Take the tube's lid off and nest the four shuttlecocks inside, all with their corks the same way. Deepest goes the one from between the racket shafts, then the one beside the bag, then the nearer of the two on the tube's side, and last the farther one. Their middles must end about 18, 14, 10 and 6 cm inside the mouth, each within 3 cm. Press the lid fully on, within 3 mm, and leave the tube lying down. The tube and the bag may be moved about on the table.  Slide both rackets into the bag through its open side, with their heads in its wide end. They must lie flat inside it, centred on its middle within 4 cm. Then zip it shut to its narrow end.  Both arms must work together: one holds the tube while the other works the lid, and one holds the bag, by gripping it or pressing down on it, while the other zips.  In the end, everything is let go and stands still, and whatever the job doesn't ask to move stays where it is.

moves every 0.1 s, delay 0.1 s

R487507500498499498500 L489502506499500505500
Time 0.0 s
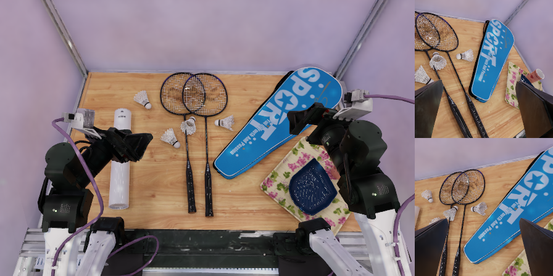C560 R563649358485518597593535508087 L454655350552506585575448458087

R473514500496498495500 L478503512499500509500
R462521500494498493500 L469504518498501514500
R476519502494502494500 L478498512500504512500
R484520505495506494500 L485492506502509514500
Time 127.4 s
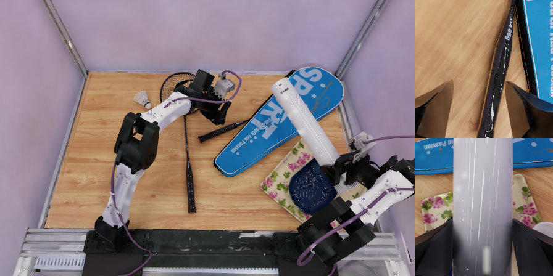C560 R594696345454542578586501550064 L509728412558575531563484424063

L460468514494483503509
L457466516494480503507
L455466516494478504506
L466471511496482503505
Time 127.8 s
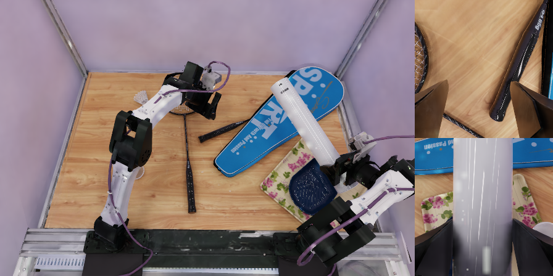C560 R594696345454542578586501550064 L499725416550579534574481435075

R488508497499496499490 L471475508496483502500
R476517495499492499490 L475480506496483502500
R465525492499489499490 L476477507497482502500
R472519494500490497490 L480476509499485501500
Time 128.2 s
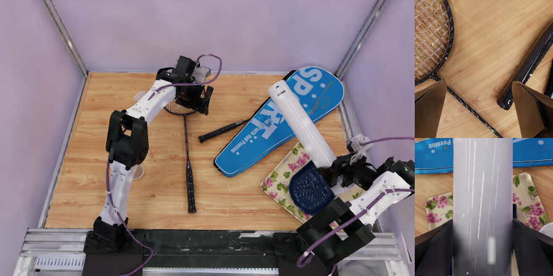C560 R589700344449542575584505554064 L491722418541584537585480450078

R474519495501491496490 L478478510499485502500
R475520496501490495490 L477480509499484502500
R468527494500488496490 L475480510499482502500
R477520496500491496490 L479484508499485502500
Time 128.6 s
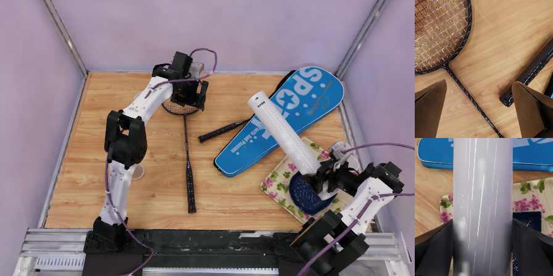C560 R578706341441542569577504563064 L486720420534585540591481462078

R478518494500492495490 L478485508499484502500
R476516493500492495490 L477485509500483502500
R467520489499490495490 L475487510500481502500
R477515492499493496490 L479487509500484501500
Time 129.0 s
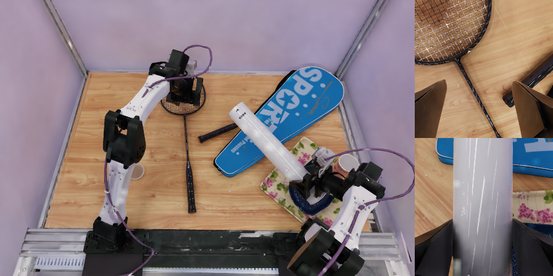C560 R568711338434542562569503572064 L481719421527586542595482475078

R479509491499495496490 L477487509501483501500
R478503490499496497490 L477488509501483501500
R470503484499494496490 L475488510501481502500
R477501488500496496490 L478488508501484502500
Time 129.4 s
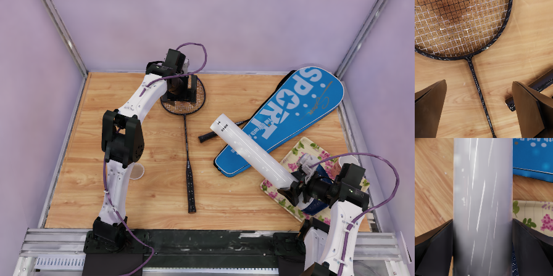C560 R558713333428543554561502579064 L476720423520587545598483489078

R493500498499502497490 L472490510502481502500
R506502507497506498490 L467491512503477502500
R510505510498506497490 L457494515504472502500
R509504509500504496490 L449496516505470502500
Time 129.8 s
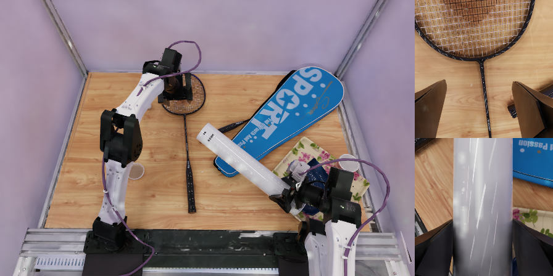C560 R554712330426542552559503581064 L470720425511588547599485506078

R508503509502504496490 L445497518506471501500
R507502508502503496490 L445493520508472501500
R505501506502502497490 L452489520510477501500
R503499503502501498490 L454488520511478501500
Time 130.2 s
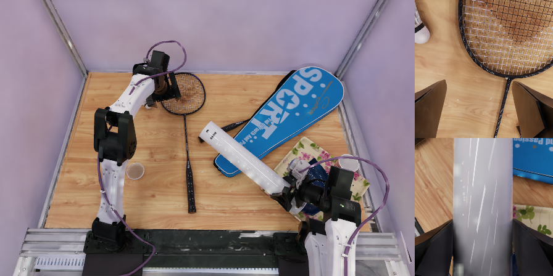C560 R555713332429544554561501579064 L454725429497587549594486530078

R501499501 L456488518511479501500
L458487518510480501500
L466486515509484501500
L470486514508486501500
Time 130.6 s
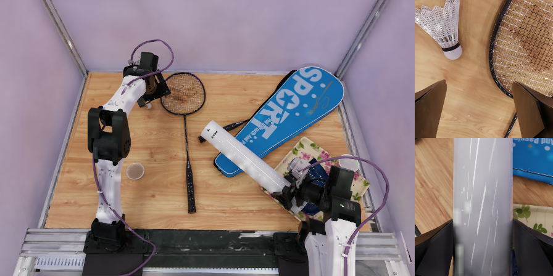C560 R556713332429545555562500579064 L445726432490585552589485543078

L474488511507488501500
L476489510506489501500
L475491508506490502500
L477491507505491502500
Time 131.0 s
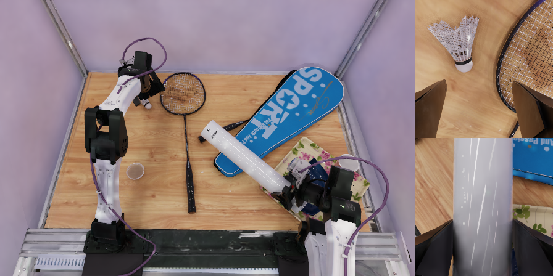C560 R556713332430544555562500579064 L440726435485583554585482550078

L479492506504491502500
L481490507504492502500
L481490507505492502500
L481491508505492502500
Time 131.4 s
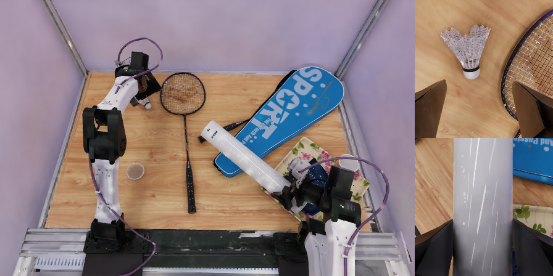C560 R556713332430544555562500579064 L436726435482582554582482554078

L482491507504493502500
L485492505503494502500
L488493503502495502500
L490493503502496502500
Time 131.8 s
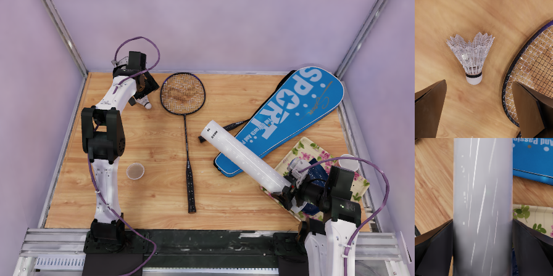C560 R556713332430544555562500579064 L434726437480581555580480557078

L490493503502497502500
L490493503502497502500
L491494503502497502500
L493494503502498502500
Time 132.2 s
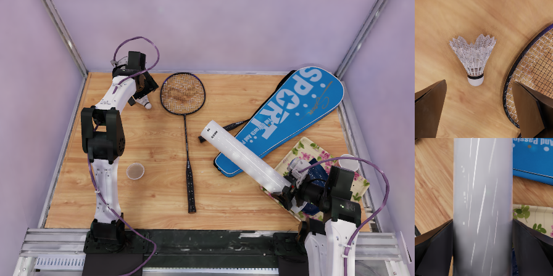C560 R556713332430544555562500579064 L432726437479581555579481558078

L497494503
L500494503
L501495502
L502495502
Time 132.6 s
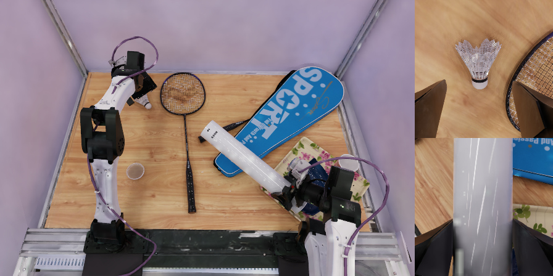C560 R556713332430545555562500579064 L431726437477580555579482559078

L502495502
L502495502
L502496501
L502496501
L502496501
L502496501
L502496501
L501496501
L502497501
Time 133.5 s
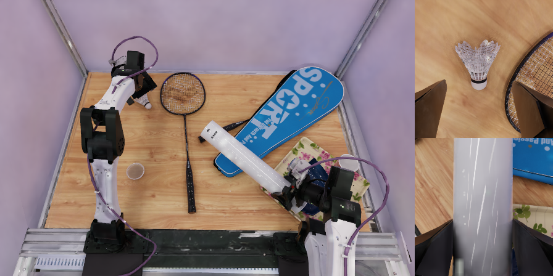C560 R556713332429545555562500579064 L431725437477580556579482559078

L501498500
hold
hold
hold
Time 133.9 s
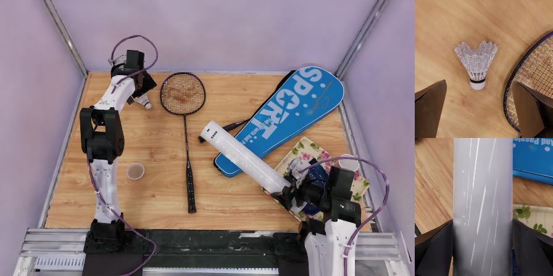C560 R556713332429544555562500579064 L431724438477579556578481559078

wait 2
L496512506499498499500
L491521512499496499500
L492523513499496500500
L489536513497496500500
L487547509495496500500
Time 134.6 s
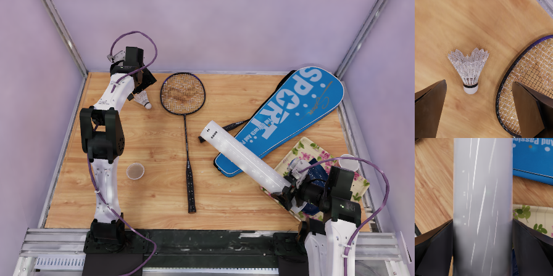C560 R556713332429544555562500579064 L431721441477577560578478559078

L486549508494496500500
L486543507495496500500
L488536507496496500500
L491532506497497500500
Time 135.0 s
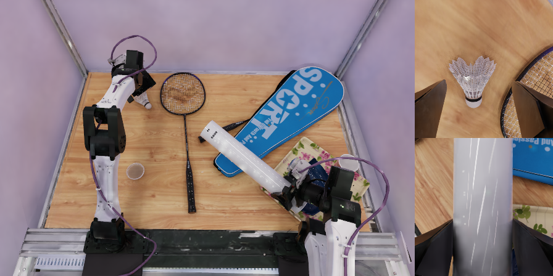C560 R556713332429544555562500579064 L428729444476578557577479561078

L492532505497498500500
L492534504496498500500
L491536504496498500500
L491536504496498500500
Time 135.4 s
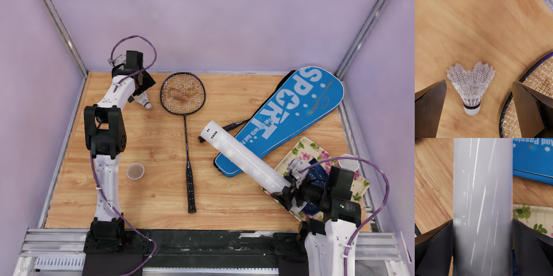C560 R556713332429544555562500579064 L428730445476577558576478561078

L492534502496498500500
L493530501495498500500
L494527500496499500500
L494526499496499500500
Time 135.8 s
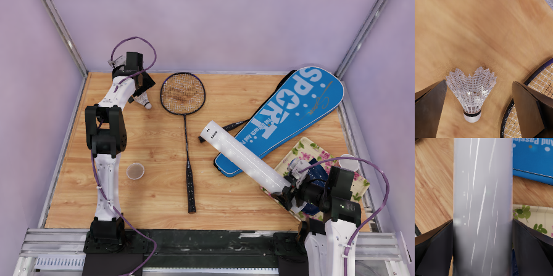C560 R556713332429544555562500579064 L427732447475577559576478561078

L494529496495499500500
L494529495494498500500
L494528495494499500500
L496523495495499500500
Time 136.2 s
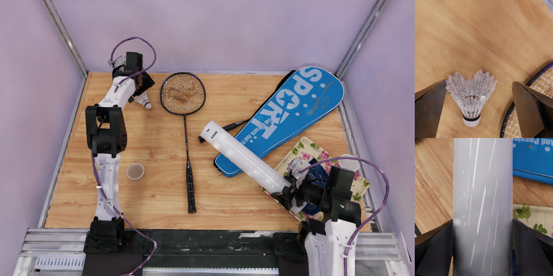C560 R556713332429544555562500579064 L427734447475578558576479562078

L498511497
hold
L502495499
L502495499
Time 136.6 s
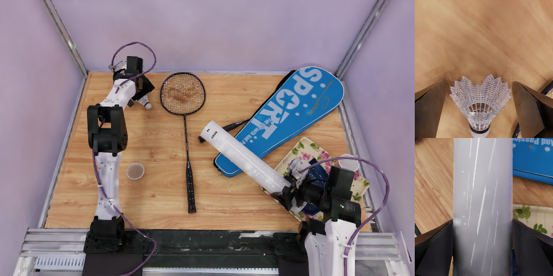C560 R556713332429544555562500579064 L425740446474580554575481563078

L502496499
L501496499
L501496499
L501496499
L501496499
L501496499
L501496500
L501496500501500500465
L501496500501500500465
L501496500501500500475
L501496500501500500489
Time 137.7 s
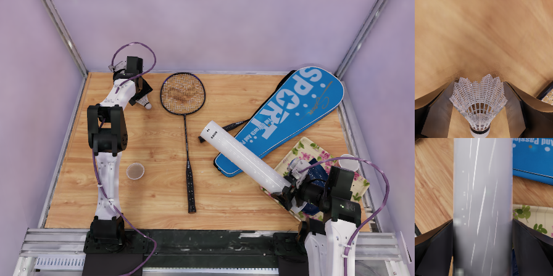C560 R556713332429544555562500579064 L425740446474580554575481563055

L501496500501500500489
L500497500500500500489
hold
hold
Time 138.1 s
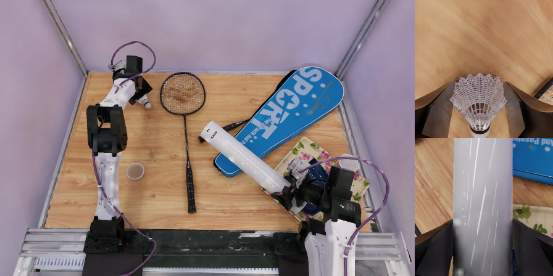C560 R556713332429544555562500579064 L425739446474580555575481563055

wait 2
L500484500
L500467500
L505448498502500500490
L510434496504500499490
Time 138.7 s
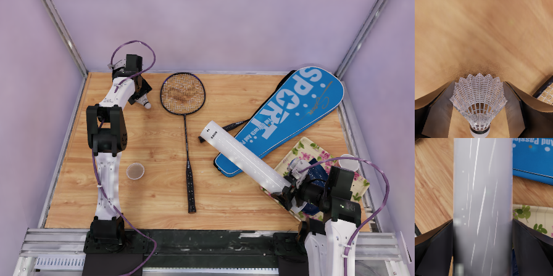C560 R556713332429544555562500579064 L425736445474581553575482564055

L519443484504499499490
L526452478505498498490
L534464473505498498490
L528483477502499498490
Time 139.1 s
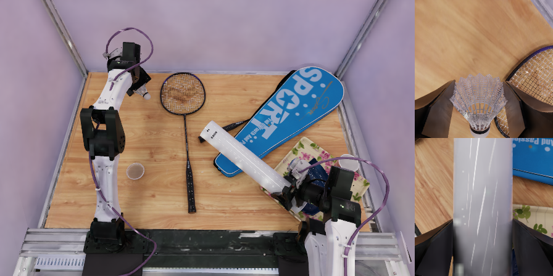C560 R556713332429544555562500579064 L429718441475578557574477563055

L525490481503498498490
L522493481503497498490
L526490476504496498490
L522486484505496499490
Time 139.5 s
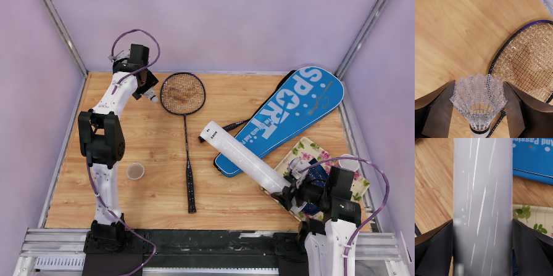C560 R556713332429544555562500579064 L438713432477579557573475563055

L526479486507497498490
L526480485508497498490
L526485478506496498490
L521490483505496499490
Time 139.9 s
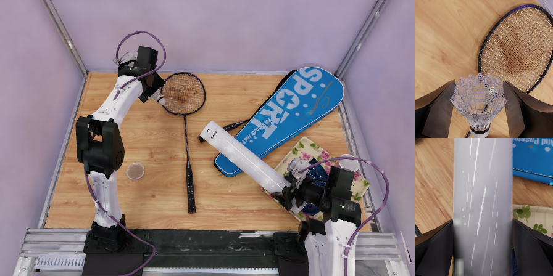C560 R556713332429544555562500579064 L447706424479576561571470563055

L524487485506496498490
L524489482505496498490
L527490477504496498490
L523492482504497499490
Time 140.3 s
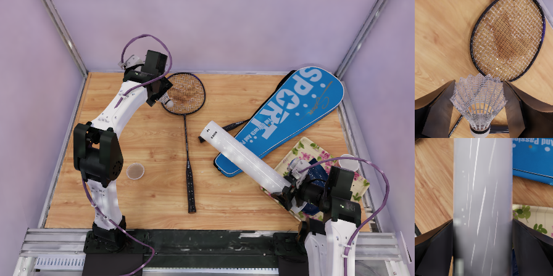C560 R556713332429544555562500579064 L455701419480574564570465562055

L523492480504496499490
L521495477503495499490
L524496473502495499490
L521497477502496500490
